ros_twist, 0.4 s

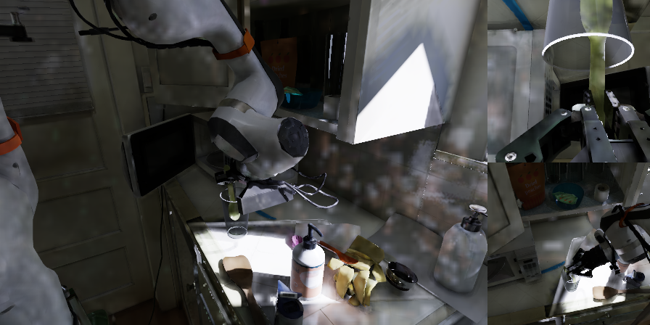R 491 127 181, 25 78 -57, -95 31 1, 16. Camera 38 -394 511, 65 66 -38, 71 -71 -3

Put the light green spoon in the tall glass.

twist: {linear: {x: -0.001, y: -0.001, z: -0.041}, angular: {x: 0.00, y: 0.00, z: 0.00}}
gripper: {position: 0.004}
